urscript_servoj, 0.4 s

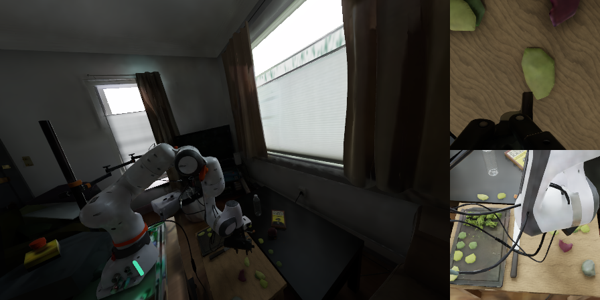R joints -10 60 0 -121 -25 181 -34, 476 -54 99, 1 -1 -100, -75 67 -1, 54. Camera 255 -620 885, 37 90 -22, 89 -41 -18
servoj([-0.1796, 1.0393, 0.0082, -2.1055, -0.4334, 3.1573, -0.5934])
rq_move(93)

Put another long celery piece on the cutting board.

servoj([-0.2440, 1.2226, 0.0336, -1.9052, -0.4820, 3.1200, -0.7179])
rq_move(94)
